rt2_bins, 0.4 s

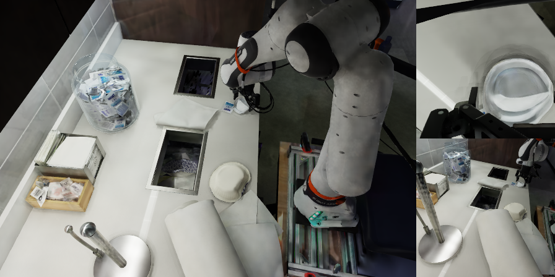R 302 -372 12, -1 0 -100, -78 62 1, 88. Camera 290 490 917, 11 -58 -81, -98 -19 0

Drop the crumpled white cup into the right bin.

0 128 128 128 128 129 128 153
